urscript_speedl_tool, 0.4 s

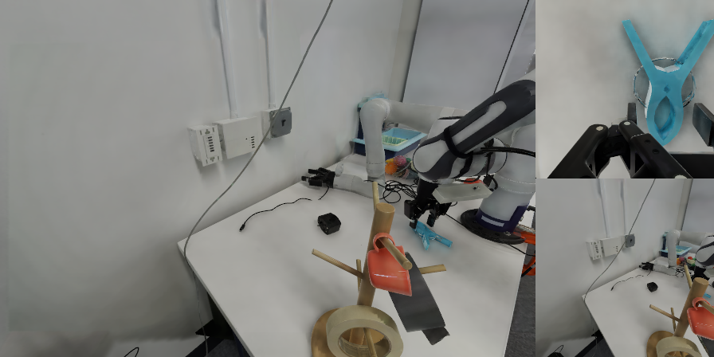R 478 488 569, 1 100 -2, -100 1 -10, 55. Camera 517, -3 45 89, 100 6 0

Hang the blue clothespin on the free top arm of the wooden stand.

speedl(in_tool([0.000, 0.001, 0.001, 0.00, 0.01, 0.00]), a=5)
rq_move(92)
